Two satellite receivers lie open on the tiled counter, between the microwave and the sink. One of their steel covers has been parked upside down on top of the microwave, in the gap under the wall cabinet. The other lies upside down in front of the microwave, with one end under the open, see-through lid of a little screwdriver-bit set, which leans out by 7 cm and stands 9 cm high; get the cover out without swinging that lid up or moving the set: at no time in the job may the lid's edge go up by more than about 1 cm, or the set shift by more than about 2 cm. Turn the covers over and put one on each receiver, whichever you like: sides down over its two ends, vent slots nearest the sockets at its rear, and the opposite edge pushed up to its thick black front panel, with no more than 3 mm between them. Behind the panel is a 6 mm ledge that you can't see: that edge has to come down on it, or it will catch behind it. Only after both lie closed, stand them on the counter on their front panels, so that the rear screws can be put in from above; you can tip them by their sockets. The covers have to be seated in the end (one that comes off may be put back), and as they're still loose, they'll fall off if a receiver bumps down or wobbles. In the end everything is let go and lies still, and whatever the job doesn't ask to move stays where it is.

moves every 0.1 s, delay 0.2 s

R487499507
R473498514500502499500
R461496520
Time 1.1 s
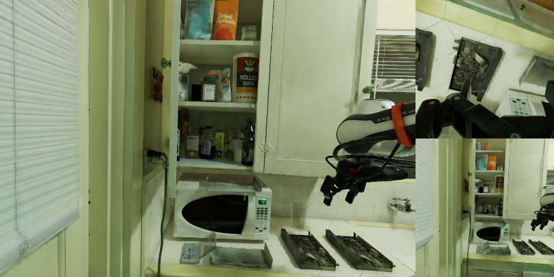C504 R610566418495596528403503474088e617497281

R465496519
R464495522499503500493
R463494525499504500493
R457493528499504500495
R465494524499504500500
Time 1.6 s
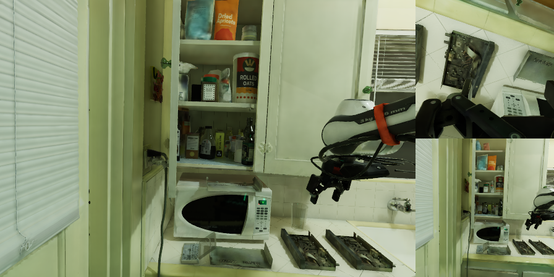C504 R599566423498596528403505476081e616494286

R463495524499504501500
R461495526499504501500
R456494528499504501500
R464494523499503501500
R462495524499503500492
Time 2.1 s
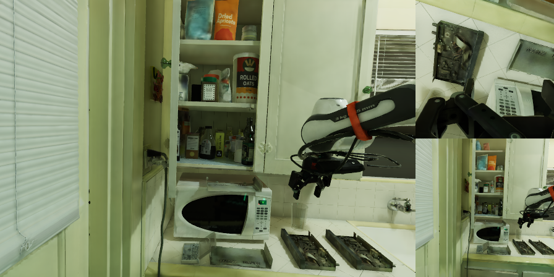C504 R588564429500596527402505479081e613490294

R461494525499504500492
R455493527499504500494
R463495523499503501500
R462495523499503501500
R460495524499504501500
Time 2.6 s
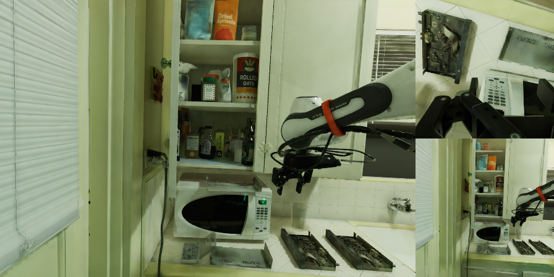C504 R575563436502596527402507482073e609486303

R455494526499504501500
R463495521499503501500
R462495522498503500493
R461495523498504500493
R457494525498504499494
